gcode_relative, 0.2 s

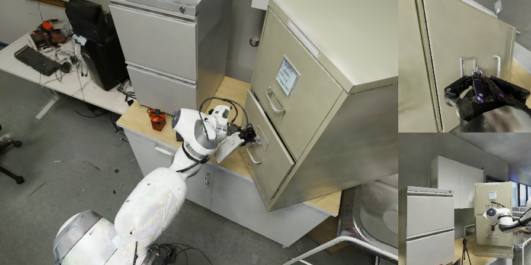R 683 -272 323, 53 -68 -50, -32 39 -86, 0. Camera 110 -346 1106, 51 30 -81, 50 -87 -1

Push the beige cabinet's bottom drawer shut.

G91 G1 X2.9 Y-2.7 Z0.0
